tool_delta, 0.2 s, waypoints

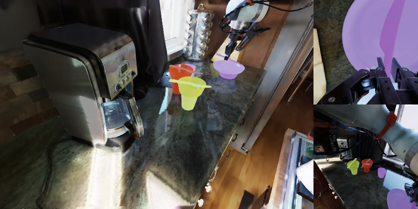R 443 341 936, -8 100 5, -64 -1 -77, 17. Camera 450, 0 61 80, 100 -1 0

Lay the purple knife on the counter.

R504504496501501501483
